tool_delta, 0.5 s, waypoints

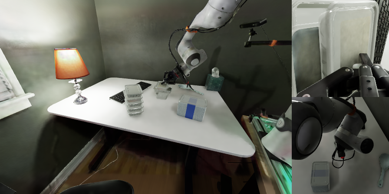R 133 300 838, -73 66 19, -64 -75 16, 0. Camera 414, 0 45 89, 100 0 0

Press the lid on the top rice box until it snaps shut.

R491495455474511495515
